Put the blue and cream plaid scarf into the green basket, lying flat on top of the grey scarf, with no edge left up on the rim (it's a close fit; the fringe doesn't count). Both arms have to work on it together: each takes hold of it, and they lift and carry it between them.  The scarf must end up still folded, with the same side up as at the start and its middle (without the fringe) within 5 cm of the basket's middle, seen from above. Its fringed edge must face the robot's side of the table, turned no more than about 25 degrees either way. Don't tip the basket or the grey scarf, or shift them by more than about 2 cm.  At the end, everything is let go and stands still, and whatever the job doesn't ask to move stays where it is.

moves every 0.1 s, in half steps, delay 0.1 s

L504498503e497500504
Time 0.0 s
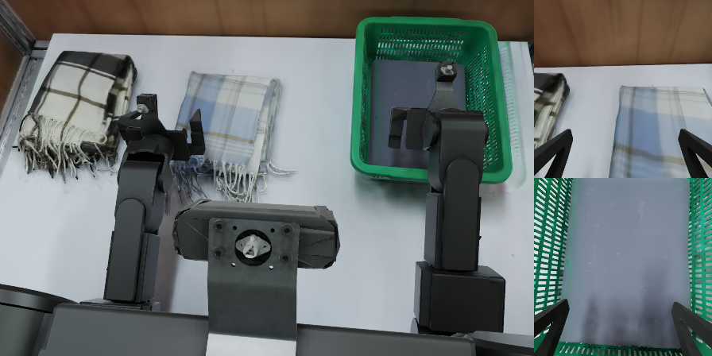C566 R558679353504584554600501491099e561673255 L443674365508535593600502490099e422674246

R494502499 L510488514501504496500e489498519
R494500499 L525480524501510490500e477496535
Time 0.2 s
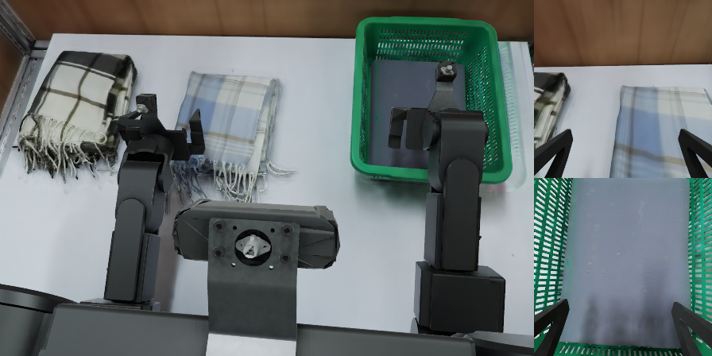C566 R558679353504584554600501491099e561673255 L444674365508535593600501491099e422674247

R496500499 L531470539502514488500e460490557
R496502499 L535462551500516488500e449484578
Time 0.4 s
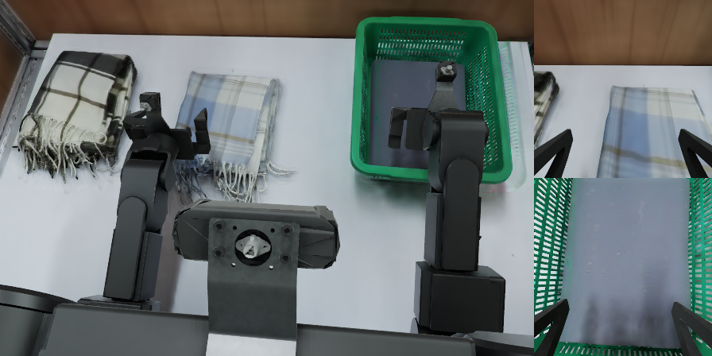C566 R558679353504584554600501491099e561673255 L448672367516535592599494486099e419673251

R496502497 L541464552496520487500e441476589
L546468547492522487500e436468592
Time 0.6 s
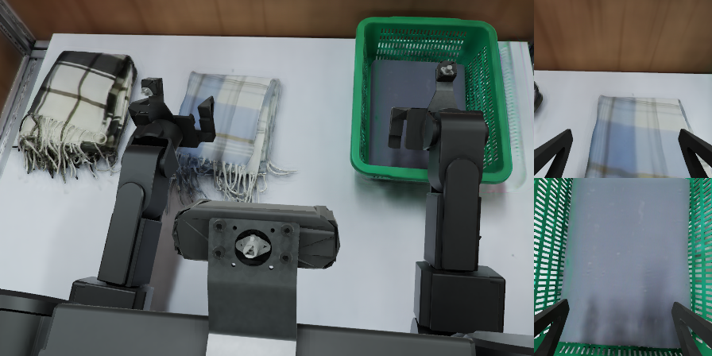C566 R558679353504584554600501491099e561673255 L452670370522535591597488481099e415672256

L540476544487522490500e430456595
L535482541483524494500e429446599
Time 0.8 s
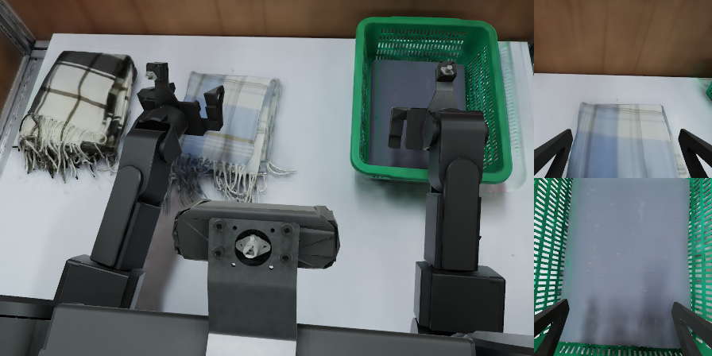C566 R558679353504584554600501491099e561673255 L458667374532537587595481474099e409669265

L523490536478522497500e428436597
L508498531474516498500e428428591
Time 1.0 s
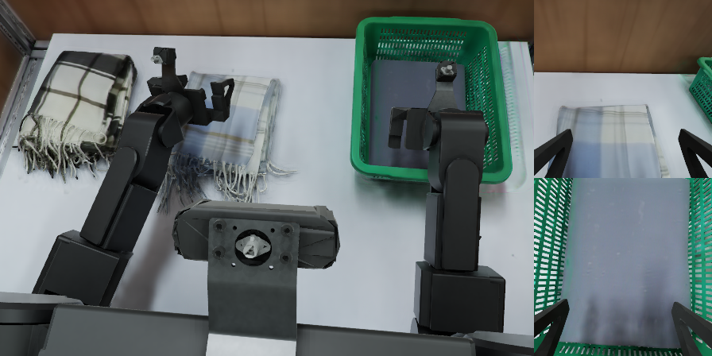C566 R558679353504584554600501491099e561673255 L462666377541542581591474468099e402664274

L493508523469514502500e430420583
L477514519467510505500e433414573
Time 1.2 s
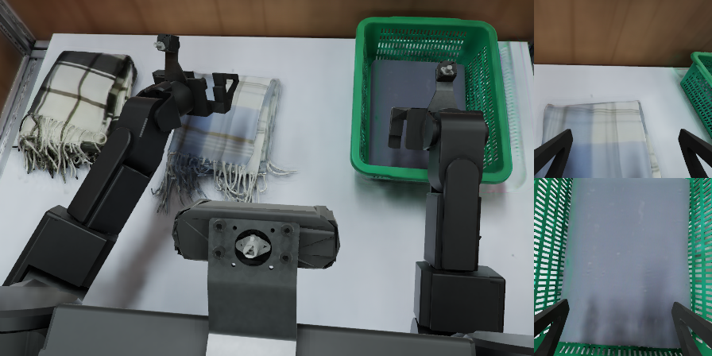C566 R558679353504584554600501491099e561673255 L464667378547550573588467466099e396657282

L460516514466506509500e436412564
L448516511466502509500e442412552
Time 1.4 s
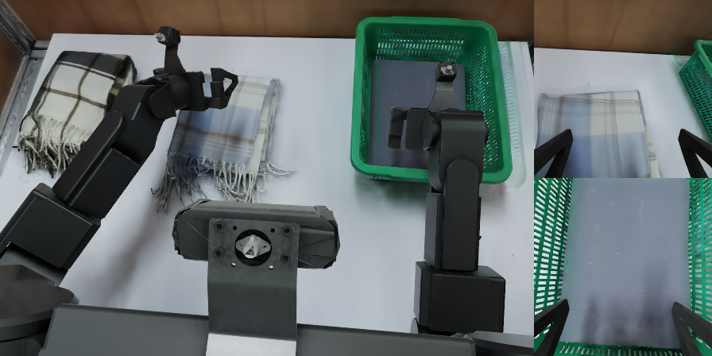C566 R558679353504584554600501491099e561673255 L463670378550559563587463467099e390649289

L438514507468498510500e448416541
L433512505470494510500e453422532
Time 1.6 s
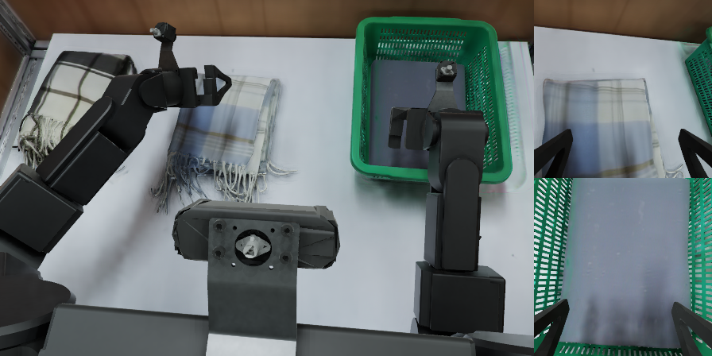C566 R558679353504584554600501491099e561673255 L459672378549568554587460471099e385642294

L435508505475492508500e460430523
L441502504481494507500e469442516
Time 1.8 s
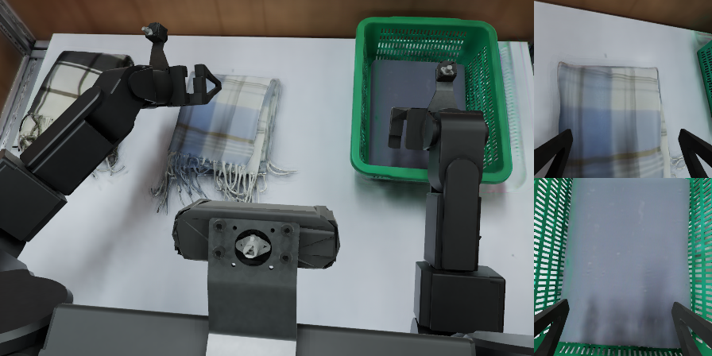C566 R558679353504584554600501491099e561673255 L454674377547575547588459477099e381635297

L451498505485494504500e476456511
L465496507492494503500e485470506
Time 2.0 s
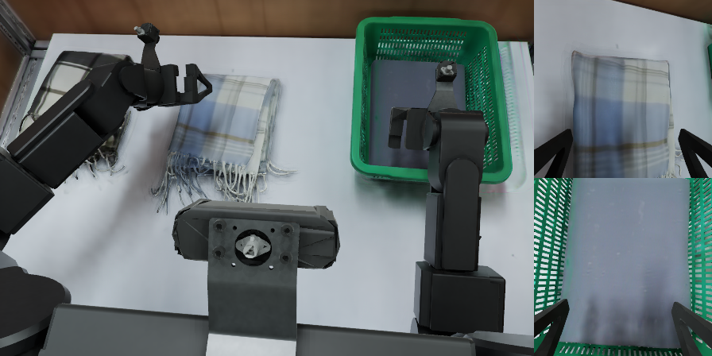C566 R558679353504584554600501491099e561673255 L449675375545579541589458483099e378630298

L478492511e493484505
L488490510
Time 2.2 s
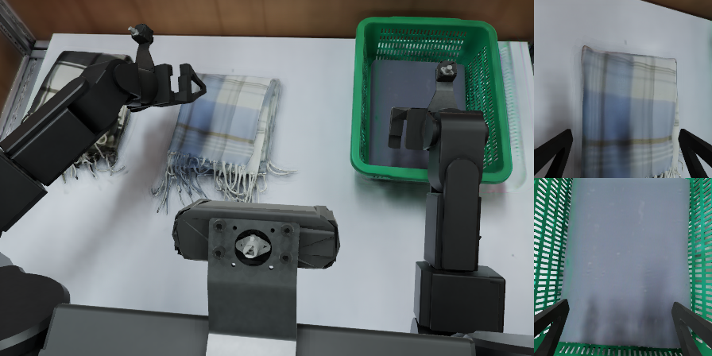C566 R558679353504584554600501491099e561673255 L448676376544580540590459484099e377628298

L490488511
L488488510
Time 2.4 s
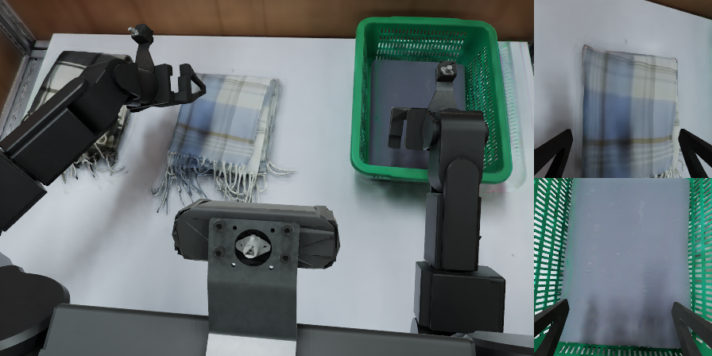C566 R558679353504584554600501491099e561673255 L448676375544581540590459484099e377628298

L490488511
L490488511
L491492509
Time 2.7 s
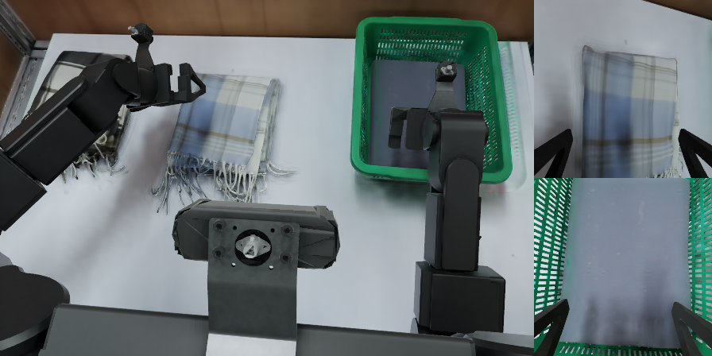C566 R558679353504584554600501491099e561673255 L447675376544580540590459484099e377628298

L491496507
L495498503
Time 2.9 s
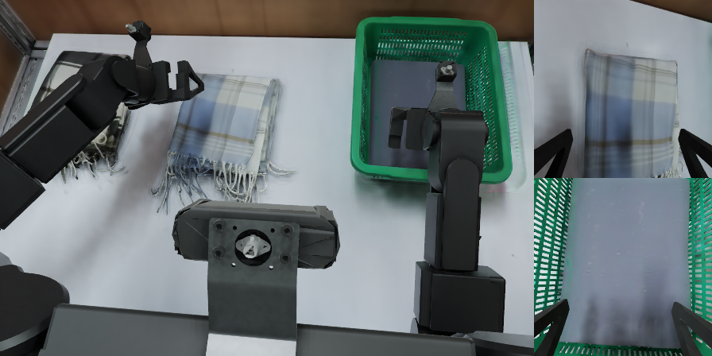C566 R558679353504584554600501491099e561673255 L446675377543581541590459485099e377627299

hold
hold
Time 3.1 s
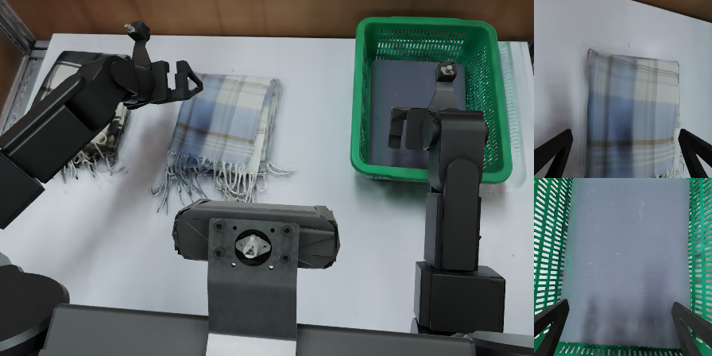C566 R558679353504584554600501491099e561673255 L446675377543581541590460485099e377627299

R495478507504500499500 L502504500
R490454511508500499500 L502510500
R481432518514500500500 L500518500500500500494
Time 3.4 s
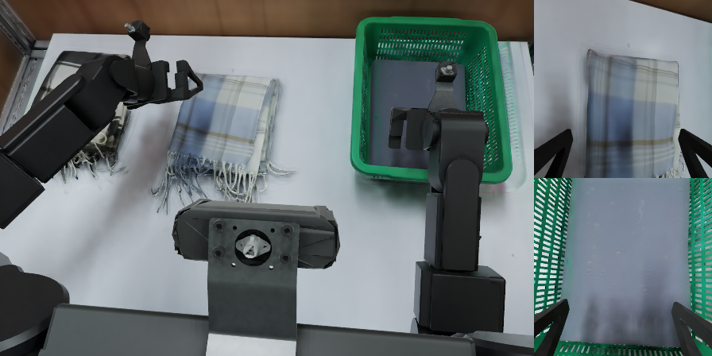C566 R558678353504584554600501491099e561673256 L446675377543581541590459485099e377627299

R472414528520500501500 L502524498500500500494
R466420529518498503500 L505530495
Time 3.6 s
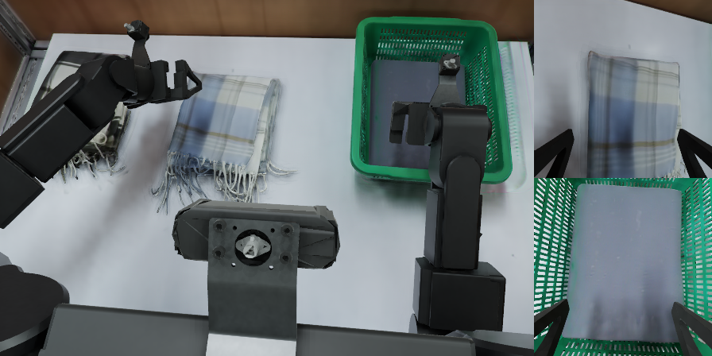C566 R558672354505582557599501490099e560673258 L446675378543580541590460484095e377627299

R448440527514500504500 L507530493
R436456527511502508500 L508532489
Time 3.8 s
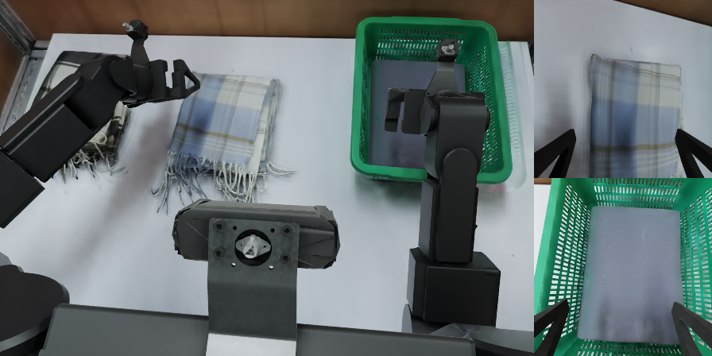C566 R555665357506578562599501488099e557673262 L445676379543580542590460484093e377627299

R420466525510498512500e465496533 L508534487
R424472524509500509494e471496530 L508536485
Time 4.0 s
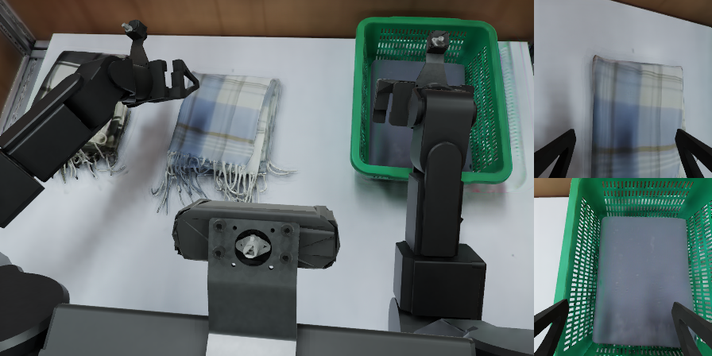C566 R546663359502577564599508488099e553673265 L444676379543580543590460484093e377627299

R426480524507500507494 L510536485
R424484524507500511500 L512534486
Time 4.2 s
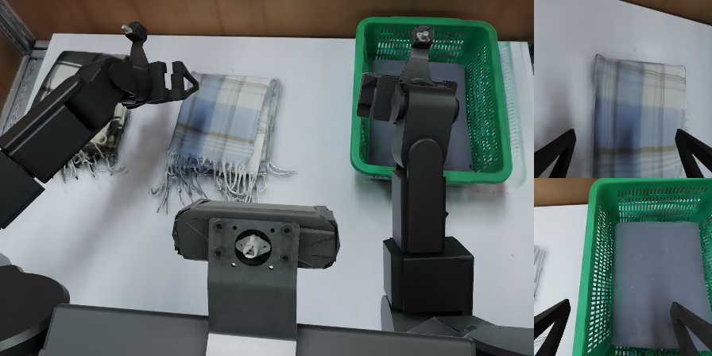C566 R541661361502575566599509487093e549672267 L444678379543580543590460485093e377627298

R420490523505498511500 L514532486496502501494
R437492519503500508500e488492527 L516532484496502501494
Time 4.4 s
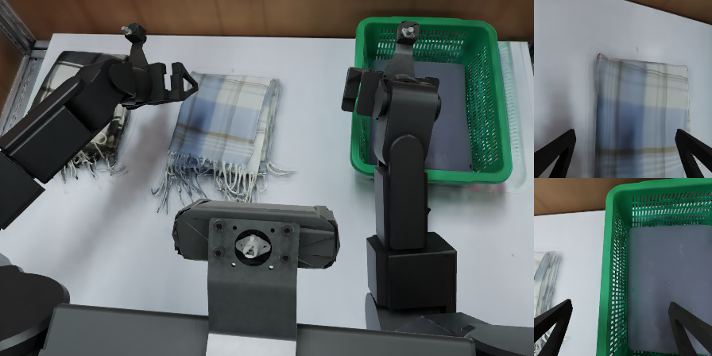C566 R534660362499574567598513487093e545672269 L443678379542580543591460485091e377628298

R449494517501500506500e506490527 L518530484
R457492516504496501500 L520528485
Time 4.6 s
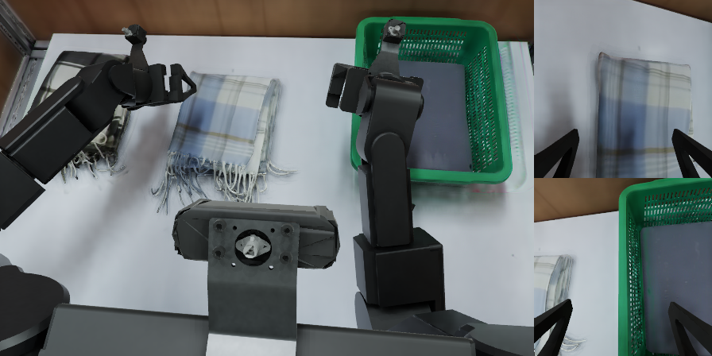C566 R527659364496574568598517486093e544672270 L443679379542580543591461485087e377628298

R474496514 L520530485
R479498509500500502500e514492518 L522528485
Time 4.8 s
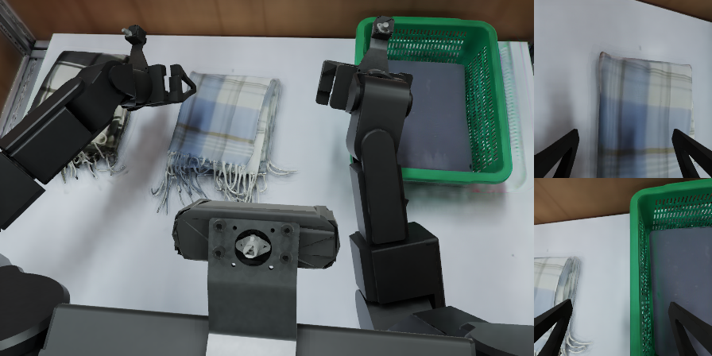C566 R527659365497573568598517486093e544671272 L443679379542580543591461485087e377628298

R475494508499498504495e519492521 L522528485
R478492511502496498495 L522526485
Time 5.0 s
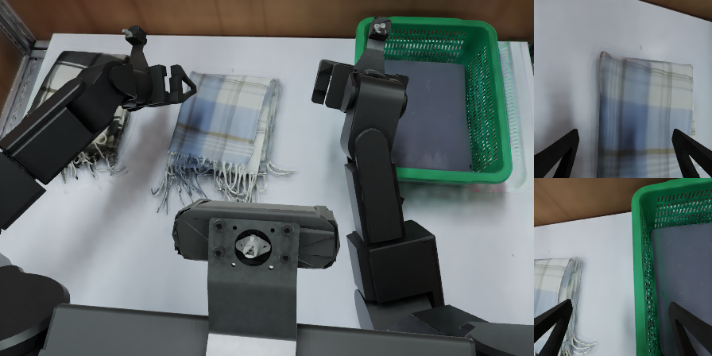C566 R524659365496573568597519486092e544671273 L443680379541580543591461486087e377628298

R491498509 L520526485
R483500506500500500500e516492516 L520526485
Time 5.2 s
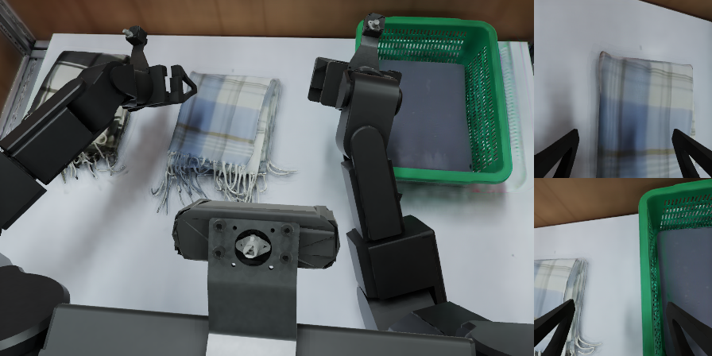C566 R523658366495573568597519486088e545670274 L443680379541580543591461486087e377628298

R483496508502500502500e520492519 L520526485
R484494510 L518522488
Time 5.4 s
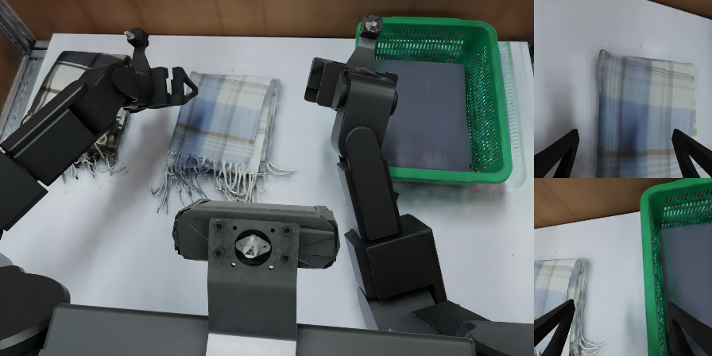C566 R520658366494572569597521486088e546670275 L445682378542581541591460485087e378629298

R495498507 L507510495
R495500505
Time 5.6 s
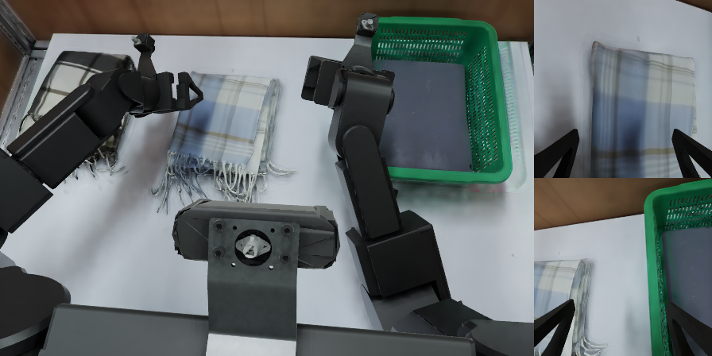C566 R520658366495572569597520486088e546670276 L446683377542581541590460485087e378630298

R497498506
R497496506
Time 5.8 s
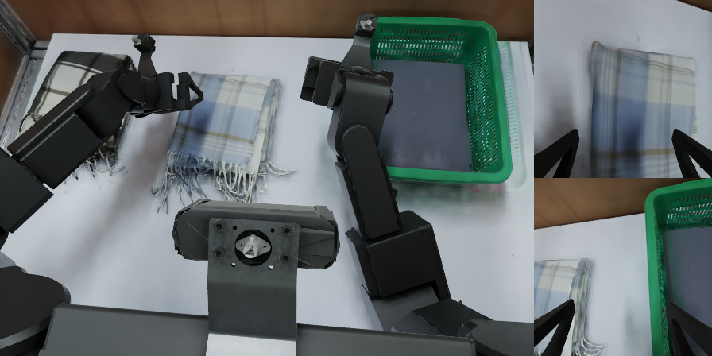C566 R520659366495572569597520486088e546670276 L446683377542581541590460485087e378630298

R497496506
R497496506
R497498504
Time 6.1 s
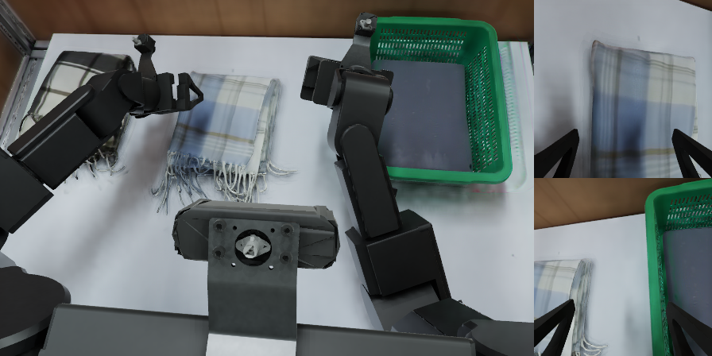C566 R520658367495572569597520486088e546669276 L446683377542581541591460485087e378630298

hold
R492500503502498502500e500500502
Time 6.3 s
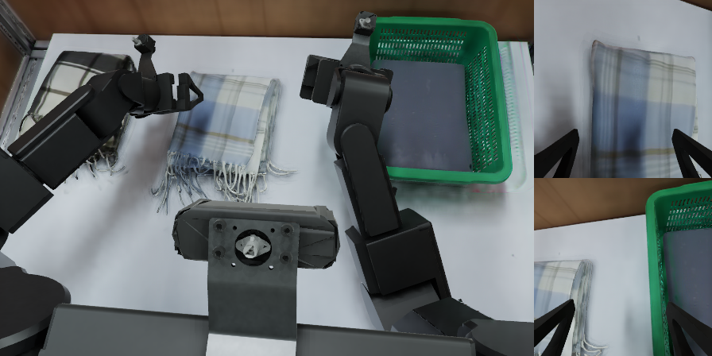C566 R519658367495572569597520486088e546669277 L446683377542581541591460485087e378630298

R470504510505496507500e499498506
R443512520506494513500e496494514
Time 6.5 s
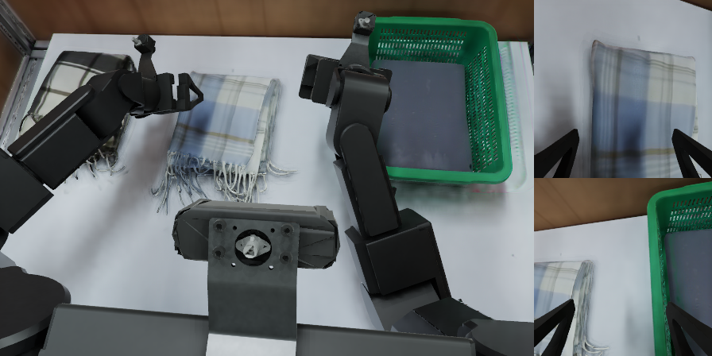C566 R518658367493571570597522487088e546669277 L446683377542581541591460485087e378630298

R420524523508492515500e493492519
R408534523508494515500e493490523
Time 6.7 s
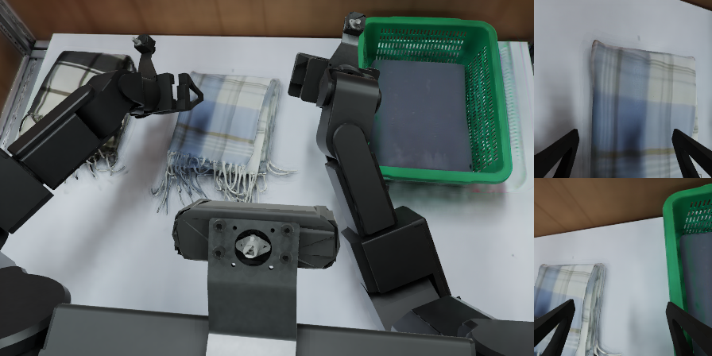C566 R512659370488568573595528490088e546669278 L446683377542581541591460485087e378630298

R403548516502496514500e490488525
R406558511500498512500e488486529
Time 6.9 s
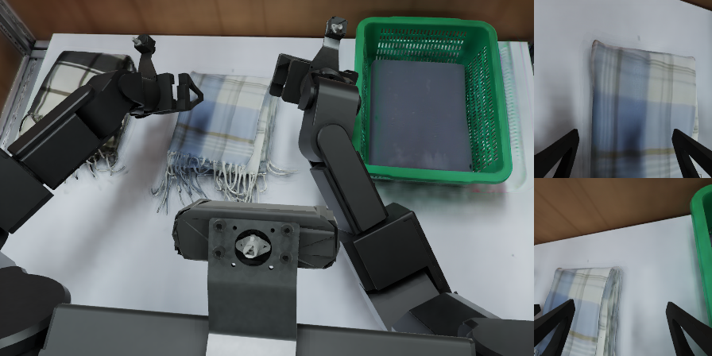C566 R503662372483564575593535492088e546668280 L446683377542581541591460485087e378630298

R413564504499502510500e486486526
R424570493495504503500e484488524
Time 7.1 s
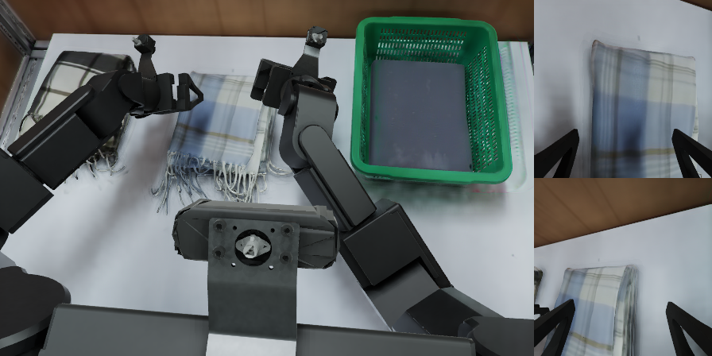C566 R493669374480562576591541491088e545666284 L446683377542581541591460485087e378630298

R441568490494506497500e483488522
R457560488495506495500e485488520
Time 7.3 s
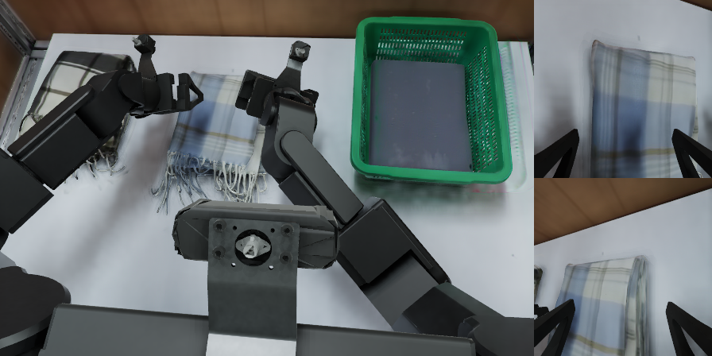C566 R488675373481563576590541488088e544665285 L446683377542581541591460485087e378630298

R471548490495506495500e488492514
R483530494e493494509
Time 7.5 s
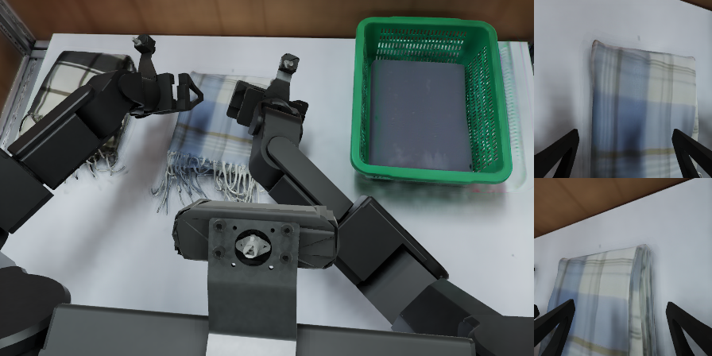C566 R485680372484564575591540485088e543664287 L446683377542581541591460485087e378630298

R488510496e495498505
R492498499
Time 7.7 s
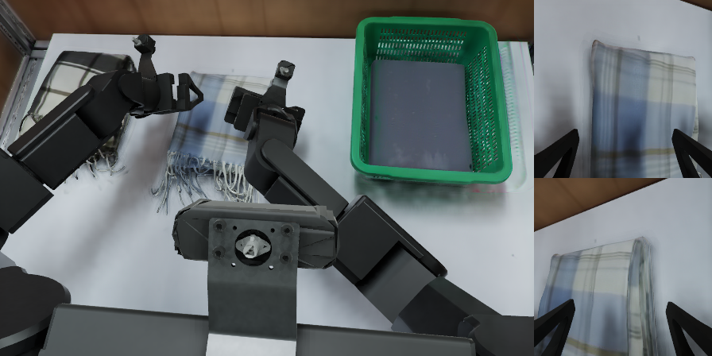C566 R484683372486565574591538484088e543664288 L446683377542581541591460485087e378630298

R494496501
R494496499
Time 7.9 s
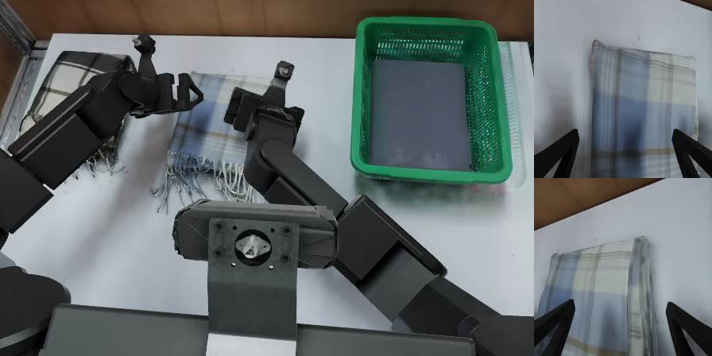C566 R484683372486565574591538484088e543664288 L446683377542581541591460485087e378630298

R494498499
R494498499
R494498499
R496498499
hold
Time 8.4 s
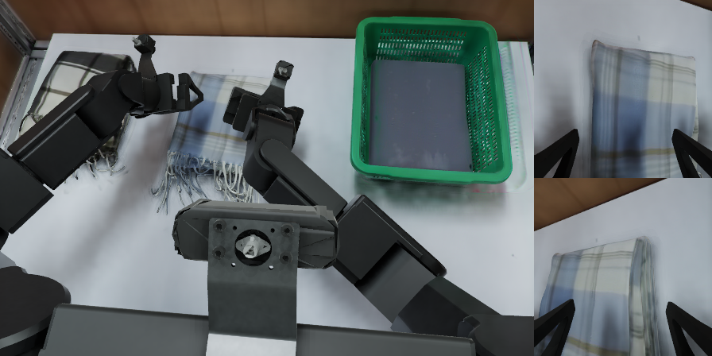C566 R483683372486565574591538484088e542664288 L446683377542581541591460485087e378630298

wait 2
R494520501 L502520500
R486540500 L502540500
